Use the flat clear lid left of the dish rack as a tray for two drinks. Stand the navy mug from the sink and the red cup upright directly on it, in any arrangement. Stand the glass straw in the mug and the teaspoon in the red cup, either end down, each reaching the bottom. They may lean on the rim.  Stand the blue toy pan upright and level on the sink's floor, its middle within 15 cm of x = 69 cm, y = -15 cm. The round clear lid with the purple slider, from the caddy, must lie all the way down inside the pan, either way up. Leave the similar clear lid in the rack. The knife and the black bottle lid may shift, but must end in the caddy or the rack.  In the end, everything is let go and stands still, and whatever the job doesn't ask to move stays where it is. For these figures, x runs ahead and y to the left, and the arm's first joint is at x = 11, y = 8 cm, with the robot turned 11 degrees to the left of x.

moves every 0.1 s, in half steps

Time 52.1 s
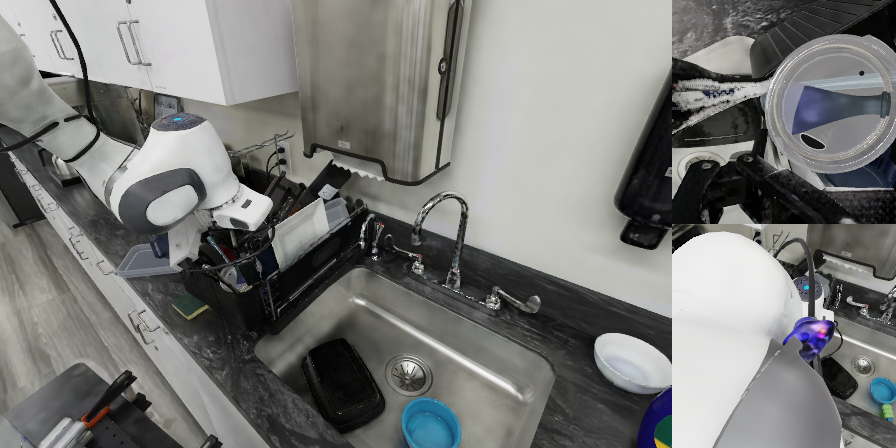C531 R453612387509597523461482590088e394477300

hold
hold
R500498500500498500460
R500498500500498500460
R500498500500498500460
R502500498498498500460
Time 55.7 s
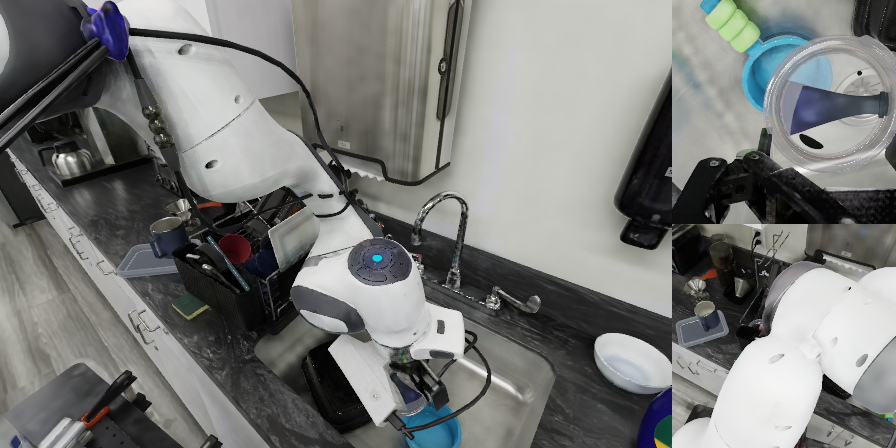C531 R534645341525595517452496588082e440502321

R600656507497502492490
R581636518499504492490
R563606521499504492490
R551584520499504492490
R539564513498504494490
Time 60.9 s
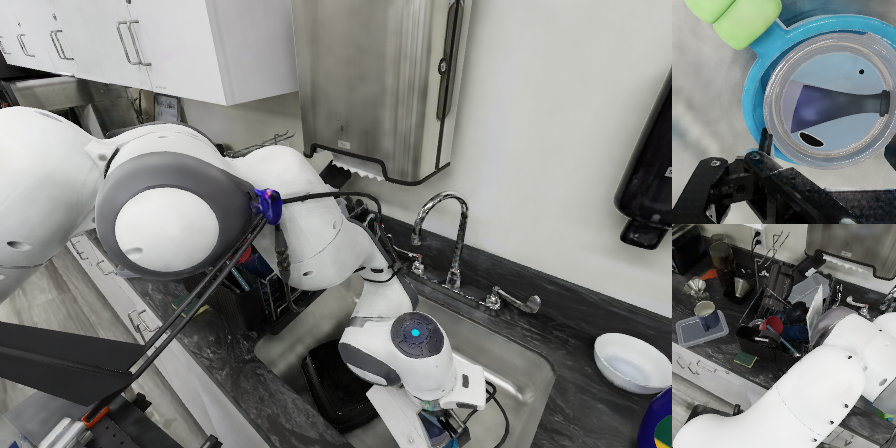C531 R548679344526595517453497588081e460533324

R504502500
R500496502
R496494502
R496496500
R496496500
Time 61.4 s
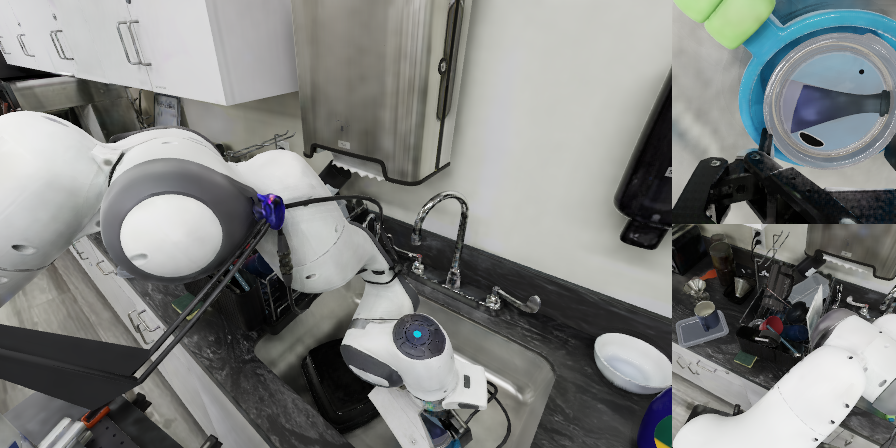C531 R549679344526595517452497588081e460534324

R496496500
R496496498
R496496498
R496496498
R496496498
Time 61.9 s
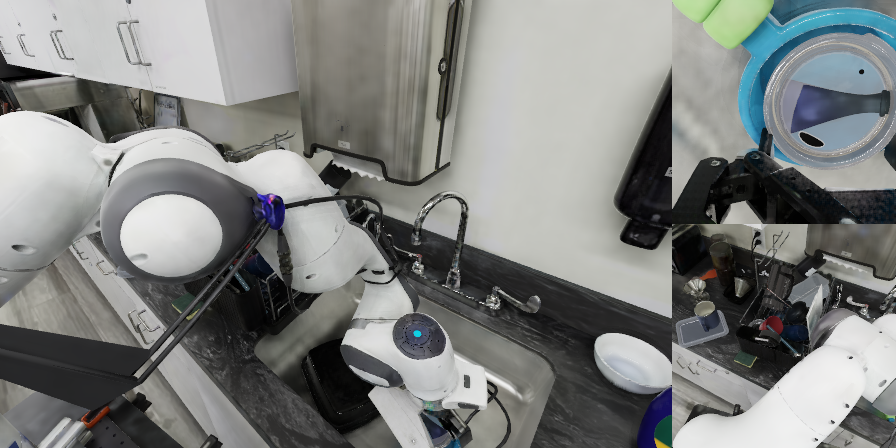C531 R549679344526595517453497588081e460534324

R496496498
R496496498
R496496498
R496496498
R496496498
R496496498
R496496498500500500514
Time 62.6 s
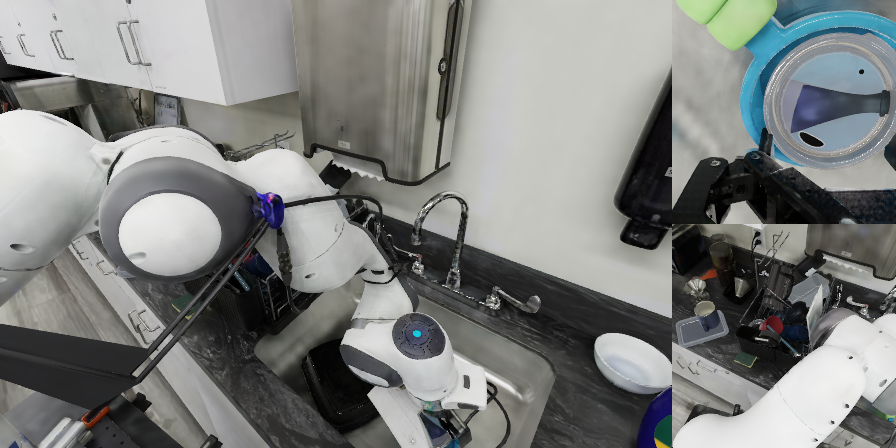C531 R548679344526595517453497588081e460533324

R498496500500500500507
R498496502500500500507
hold
hold
hold
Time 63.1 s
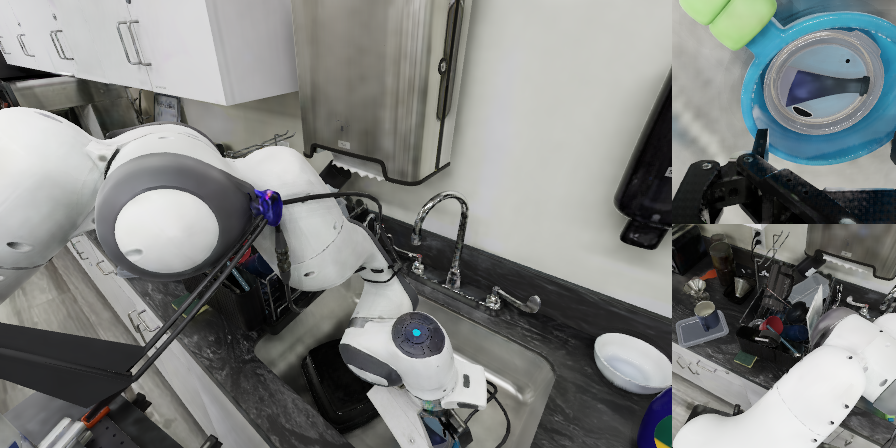C531 R548678344526595517453497588088e459532323

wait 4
R500486498
R498470496
R486428493
R475392490500500502500
R446360500501498508500
R417340512503498514500
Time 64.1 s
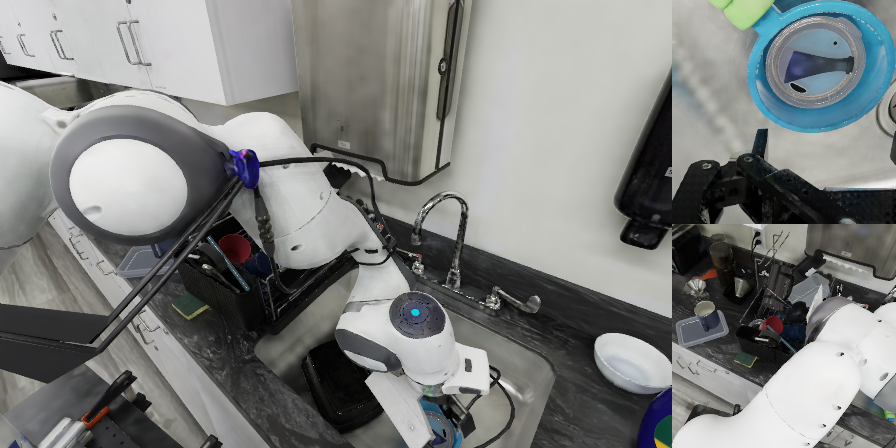C531 R547665344526595517453497588088e454522323

R392330522507496521500
R378328527506496523500
R372330527506496523500
R372332525507498521500
R376334525509498521500
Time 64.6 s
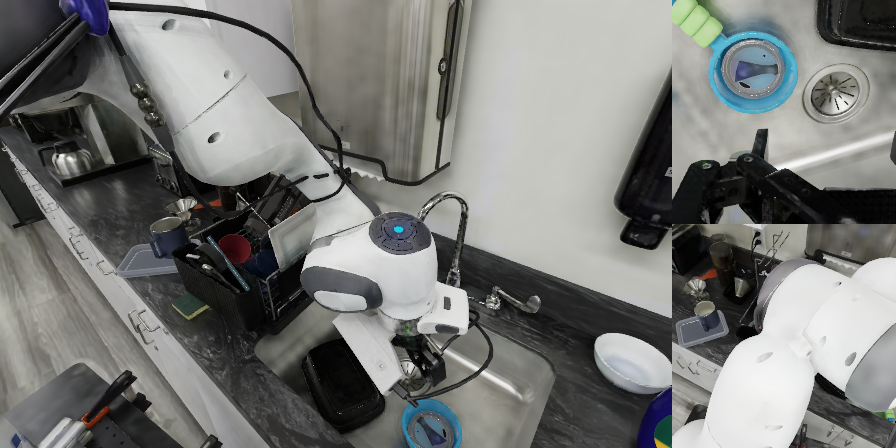C531 R529635350514597521451488586088e434497320

R378334525509498521500
R382334526509496521500
R386332526509496519500
R388332530509498519500
R390334530509498517500
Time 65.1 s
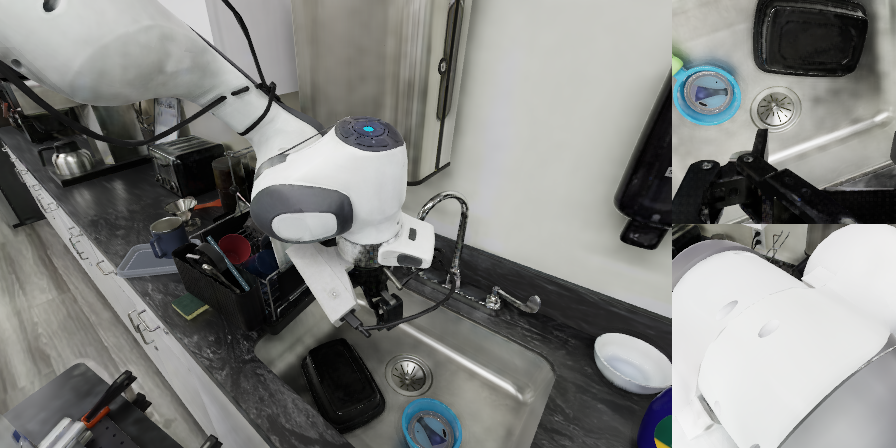C531 R508607356501597525451479584088e413482307

R389346536509498517500
R389358542511498517500
R386380554511498517460
R383398562509496519460
R378422575509496519460
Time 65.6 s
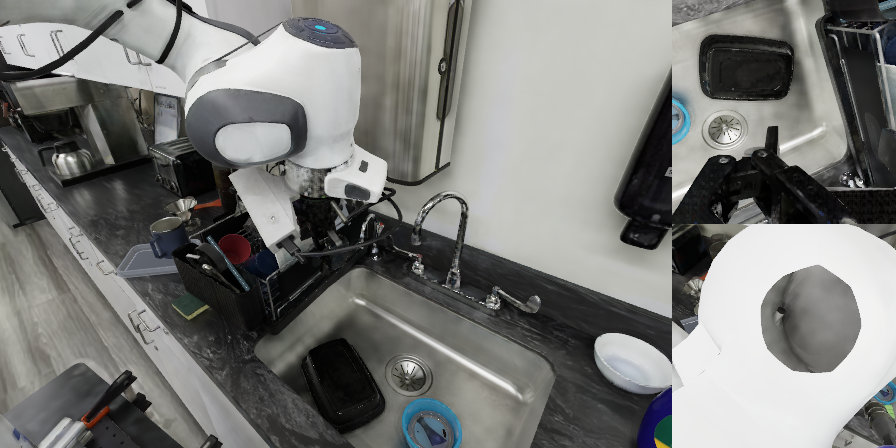C531 R486584365489595530452469582070e396477293

R378440583507496519460
R373464597509496519465
R368478609511498521474
R363492618513498521484
R361500622512498523494
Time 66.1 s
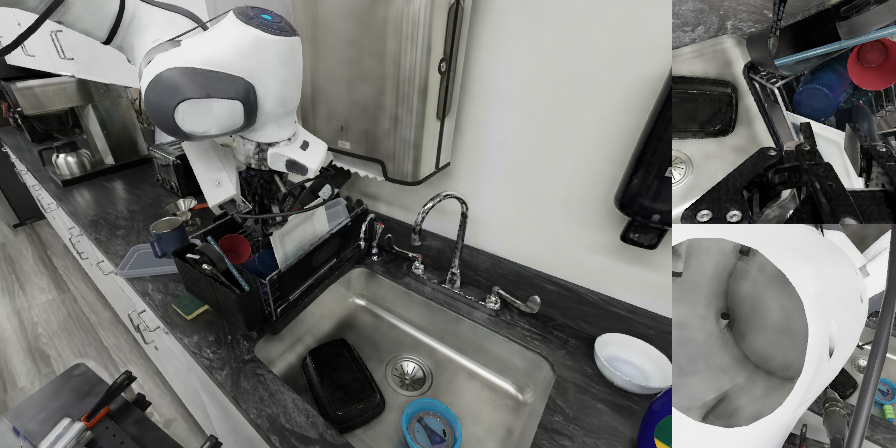C531 R461580382477592531453462579029e390477289

R365506625512498523500
R372512627515500521500
R401538623513502515500
R427564619511504511500
R461578601508504507500
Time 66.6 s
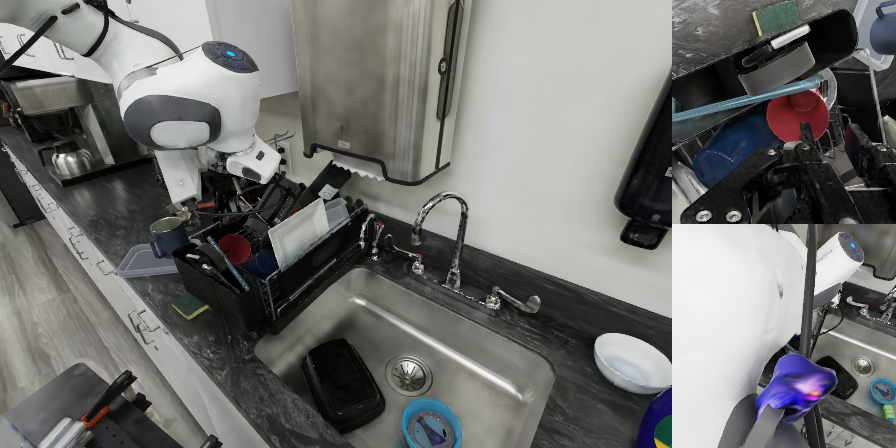C531 R437586401467588535455453576030e390477294

R484580587506504504500
R501566570506502502500
R507548563506502502500
R512530557508502503500
R514516555508502501500
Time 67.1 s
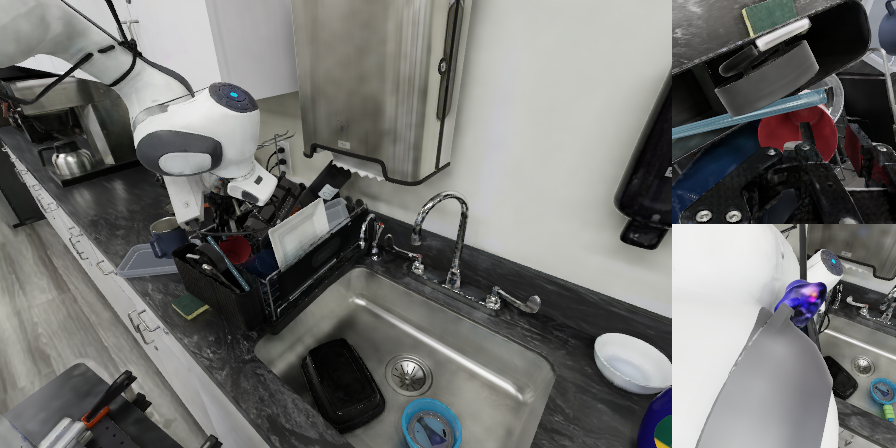C531 R433599407466588534457454578030e395477303

R514506549508500501500
R515500545508500501500
R515496543508500501500
R515494541508500501500
R515494539508500501500
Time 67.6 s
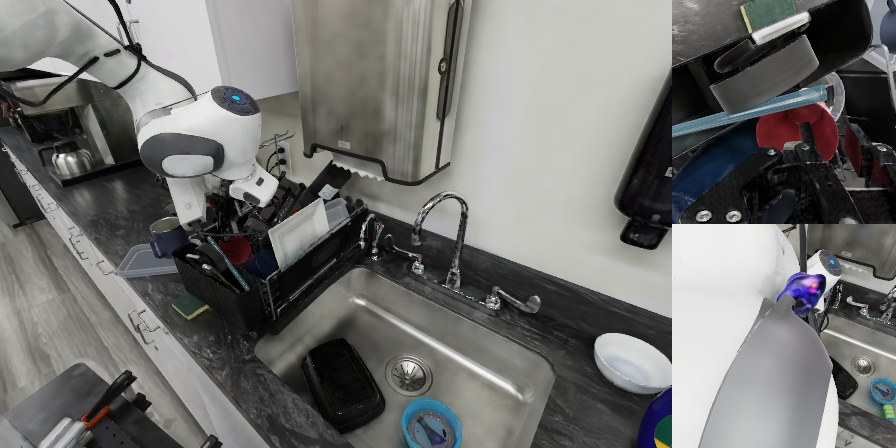C531 R433599408466588534457453577030e396478305

R513494539508500501500
R512496533508500501500
R510500523
R507502513
R504502504
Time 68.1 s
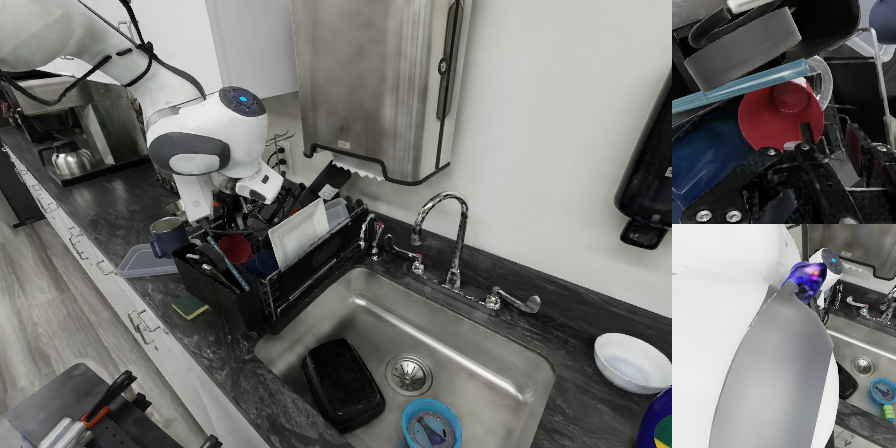C531 R435599413466586537457451576030e397478308

hold
R498496496
R498496496
R498496496
R498496496
R498496496
R498496496
R498496496
R496496496
R496496496
R496498496
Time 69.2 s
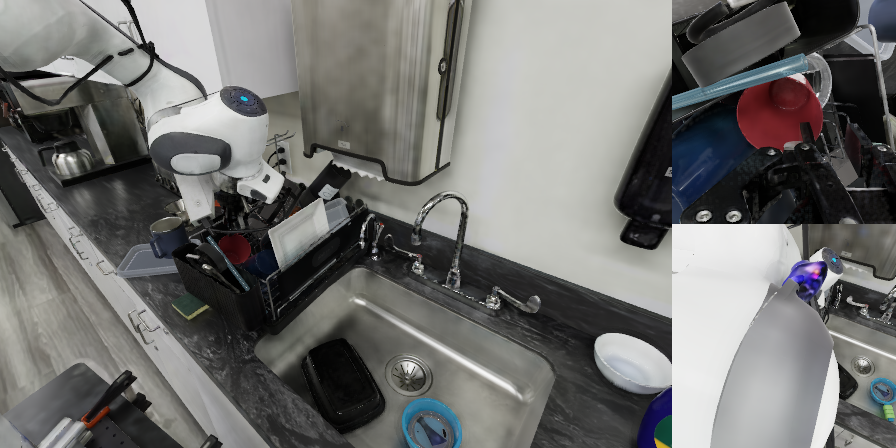C531 R435599413466586537457450575030e398478308

R496500494
R496502494
R498502494
hold
hold
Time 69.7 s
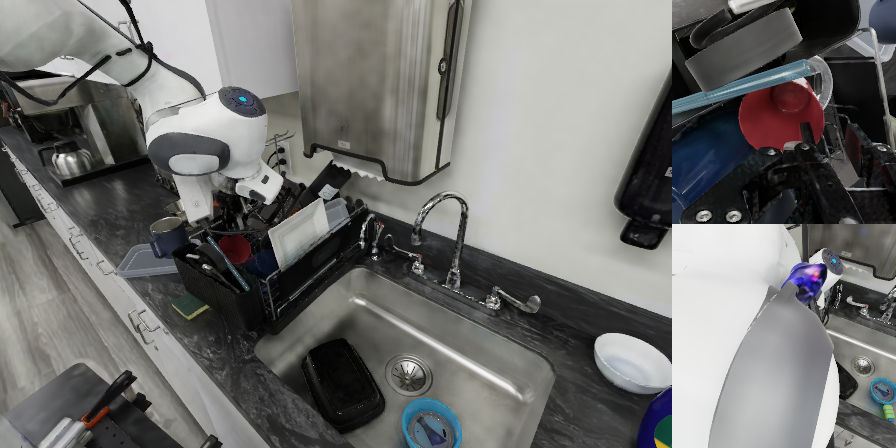C531 R435599412466586537457450576030e397478308

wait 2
R493518510498500502500
R487538519
R482554527496500506500
R482566533496500506500
R488564531496500504500
R494556534496498504500
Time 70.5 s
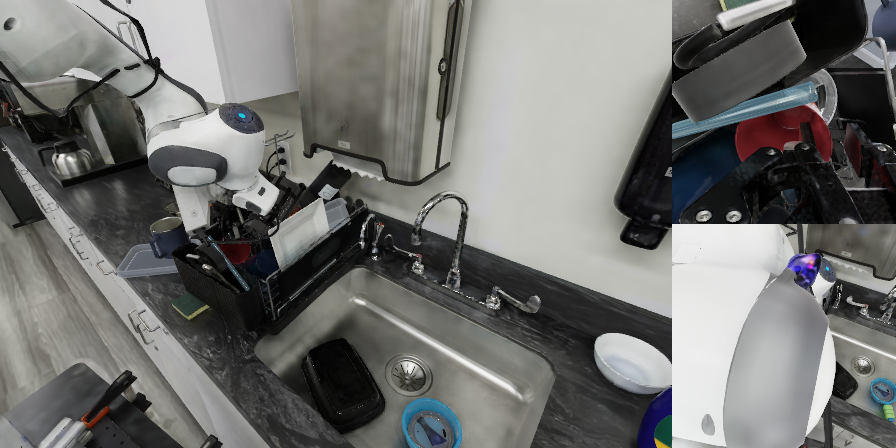C531 R431606414463586536459450577030e399479312

R500538530
R506524529
R508514525
R506510523
R507510521
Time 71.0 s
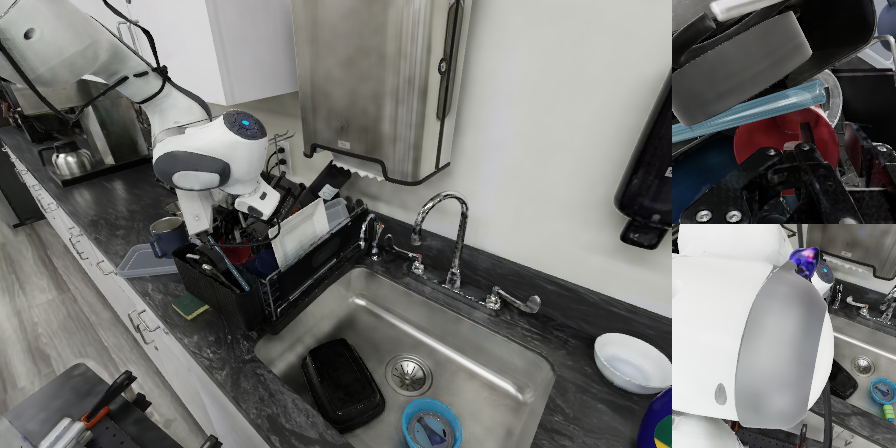C531 R430608415463586535459451577030e400480316

R505510520
R505510516
R505510512
R504506506
R504502502
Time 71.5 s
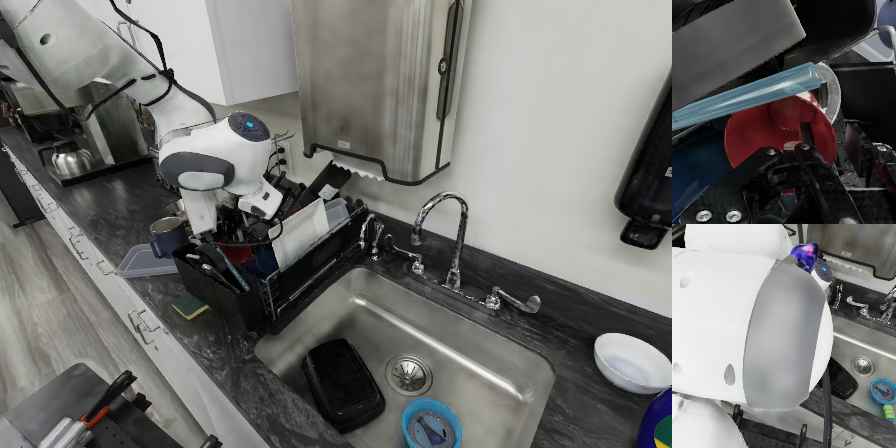C531 R431610418462586535459451577030e401481318

hold
R502496496
R500496496
R498496496
R496496498
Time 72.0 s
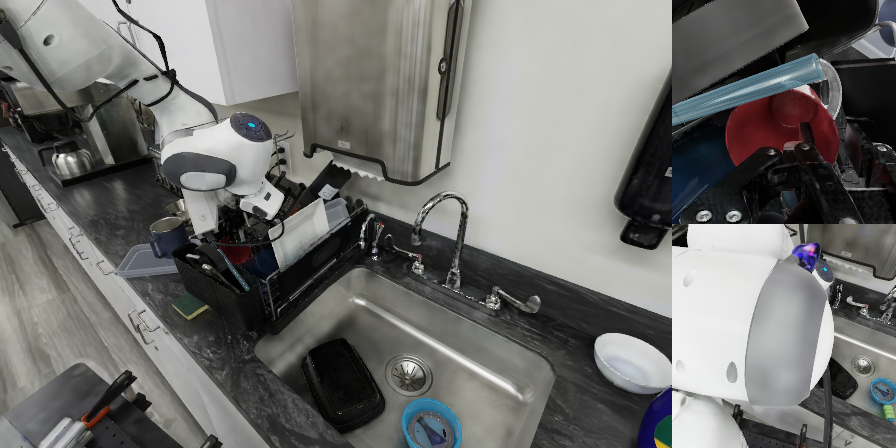C531 R431610418462586535459451577030e402482319

R496496498
R496496496
R498496496
R498496496
R498496496
R498496496
R498498496
R498498496
R496500496
R496500496
R498500496
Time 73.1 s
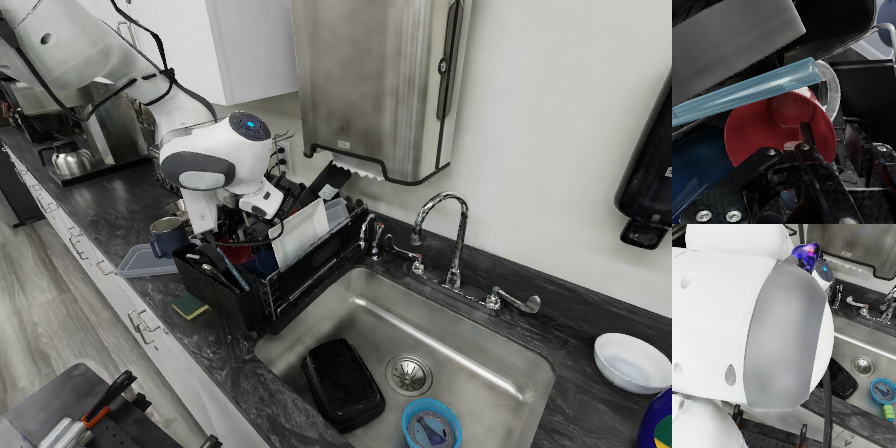C531 R431610418462586535459451577030e401481318

hold
hold
hold
hold
R500500500500502500470
R500500500500502500470
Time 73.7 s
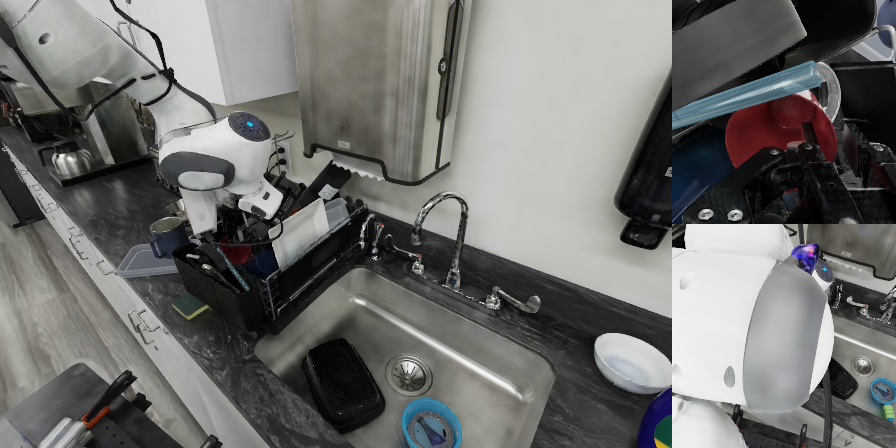C531 R431610417462586535459451577021e401481318

R500500500500502500473
R502498500500500500483
R502500500500500500493
R500500500500500500495
R500500500500500500495
R500482502500500500495
R500462504
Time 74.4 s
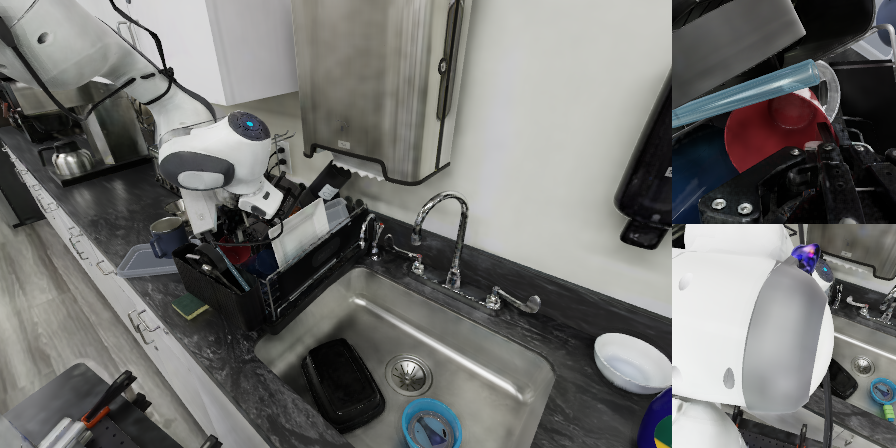C531 R431609418463586536459450577005e401481317

R499434508
R499412510
R491388509502498494495
R483372509509498489495
R457368513509500481495
